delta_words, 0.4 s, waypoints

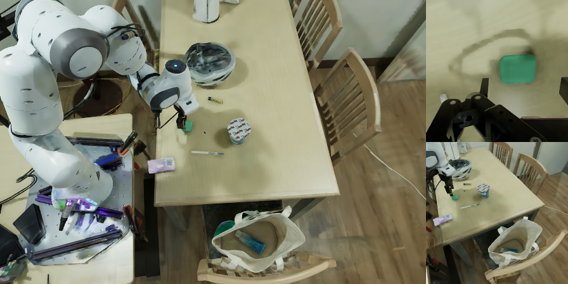R -120 1043 633, 0 100 1, 18 -1 98, 80. Camera 1111, 0 89 45, 100 0 0

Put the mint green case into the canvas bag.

R right 3 down 56 away 1 tipnear 1 ccw 3 close 1
